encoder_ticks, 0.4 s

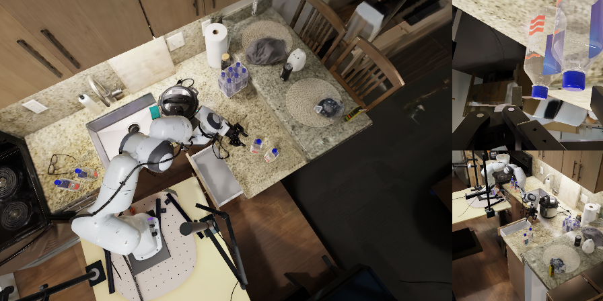R joints -48 63 -18 -83 -61 136 121, 714 199 212, 56 -60 -57, 64 75 -15, 62. Camera 412 -154 1458, 13 27 -96, 90 -44 0
1502,2768,1839,1108,1351,3593,3425,62

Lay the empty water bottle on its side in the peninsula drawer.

1495,2799,1826,1175,1375,3616,3482,62
